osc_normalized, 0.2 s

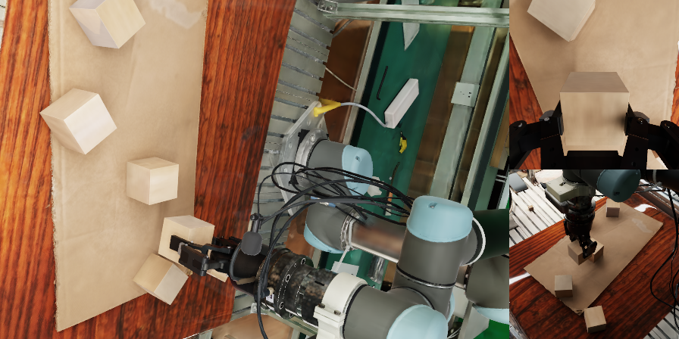R 512 133 126, 1 0 -100, 100 2 1, 59. Camera 1077 -87 622, -81 11 -57, -58 -20 79

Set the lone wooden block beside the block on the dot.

[0.006, 0.001, -0.113, -0.007, 0.002, 0.085, 0.55]
